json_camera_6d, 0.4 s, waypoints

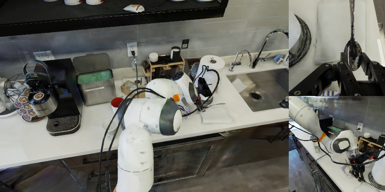R 368 77 1167, 58 52 63, 9 72 -69, 30. Camera 1008, -1 -69 -73
{"arm": {"position": [0.368, 0.077, 1.167], "rotation": [0.811, -0.457, -0.365, 0.095, 0.719, -0.688], "gripper": 0.030}}

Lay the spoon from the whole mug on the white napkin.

{"arm": {"position": [0.413, 0.098, 1.204], "rotation": [0.806, -0.471, -0.358, 0.121, 0.723, -0.680], "gripper": 0.000}}
